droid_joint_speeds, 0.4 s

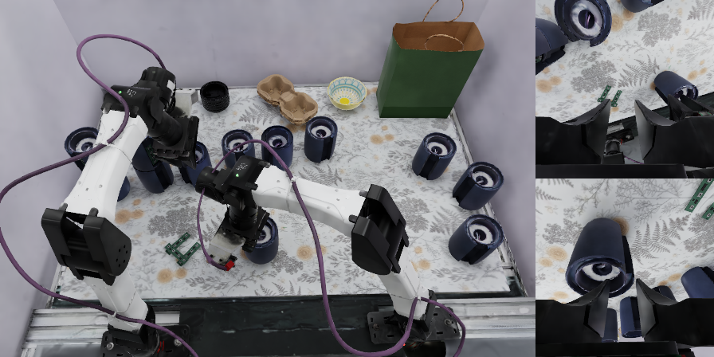R joints 61 119 110 -76 -7 -94, 224 56 122, -5 12 -99, 43 90 8, 35. L joints -15 103 109 -76 9 -2, 348 186 224, 30 -24 -92, -27 -95 16, 34. Camera -178 11 952, 54 -1 -84, -6 -100 -3

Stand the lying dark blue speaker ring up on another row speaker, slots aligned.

[-0.17, -0.24, -0.10, -0.14, 0.07, 0.19, 0.62, 0.00, 0.00, 0.00, 0.00, 0.00, 0.00, 0.63]
